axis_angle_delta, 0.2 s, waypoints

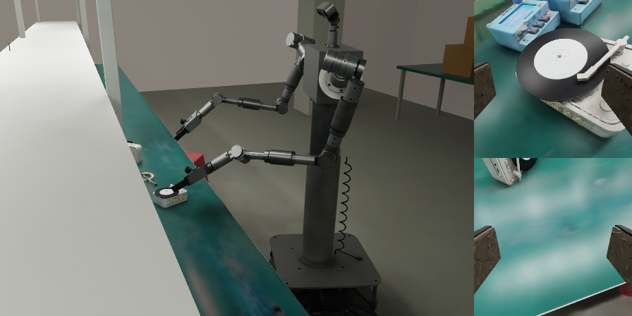R 739 -414 118, 74 -1 -67, -2 -100 0, 78. L 693 205 82, 83 -10 -55, -26 -94 -22, 78. Base. Camera 540 1928 835, -5 -94 -34, -100 5 0

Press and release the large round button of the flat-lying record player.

right position: 0.0 0.0 0.0
left rotation: -0.78 -0.56 -0.27 0.1
base: 0.0 0.0 0.0
